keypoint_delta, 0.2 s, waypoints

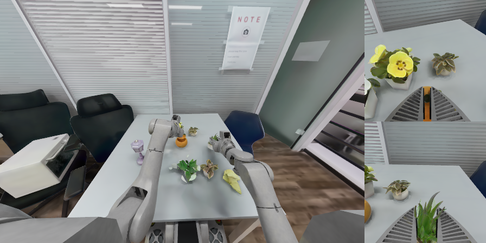R 223 504 569, -5 43 90, 100 0 6, 36. L -9 495 635, 24 64 73, 95 -1 -31, 10. Base. Camera 632, 0 53 85, 100 0 0

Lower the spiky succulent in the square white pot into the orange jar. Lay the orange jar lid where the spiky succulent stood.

R500492501508500501492500500 L499490502490500504509500498 B500500500
